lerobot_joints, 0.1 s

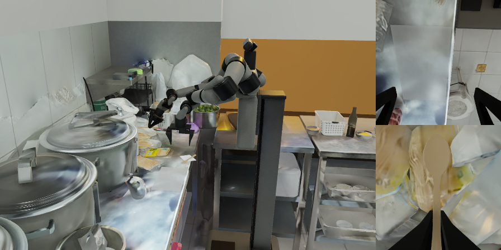R joints -31 40 -32 -83 31 45 -15, 585 -239 81, 52 20 -83, 51 -85 11, 9. L joints -54 74 -74 -141 -7 58 -58, 307 196 168, 1 2 -100, -100 -4 -1, 89. Camera 19 1730 833, 15 -93 -34, -99 -16 0
{"right_j1.pos": -31.0, "right_j2.pos": 39.9, "right_j3.pos": -32.0, "right_j4.pos": -83.3, "right_j5.pos": 30.6, "right_j6.pos": 44.8, "right_j7.pos": -15.4, "right_grip.pos": 10, "left_j1.pos": -54.2, "left_j2.pos": 73.7, "left_j3.pos": -73.8, "left_j4.pos": -141.1, "left_j5.pos": -6.8, "left_j6.pos": 58.3, "left_j7.pos": -57.6, "left_grip.pos": 99}

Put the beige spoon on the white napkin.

{"right_j1.pos": -31.0, "right_j2.pos": 40.7, "right_j3.pos": -32.2, "right_j4.pos": -84.3, "right_j5.pos": 31.1, "right_j6.pos": 45.0, "right_j7.pos": -15.4, "right_grip.pos": 6, "left_j1.pos": -54.2, "left_j2.pos": 73.7, "left_j3.pos": -73.8, "left_j4.pos": -141.1, "left_j5.pos": -6.8, "left_j6.pos": 58.3, "left_j7.pos": -57.6, "left_grip.pos": 99}
